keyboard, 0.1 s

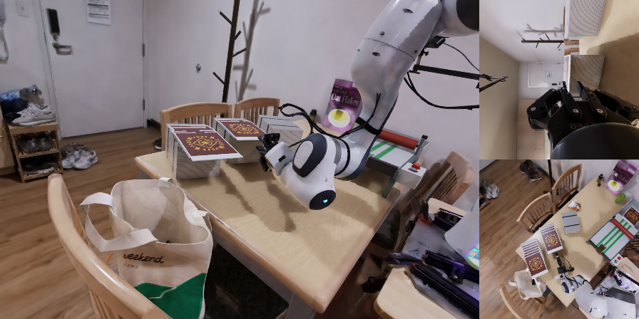R 122 309 816, -37 0 93, 0 100 0, 31. Camera 439, 7 42 90, 99 -15 0

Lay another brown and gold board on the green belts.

> x1
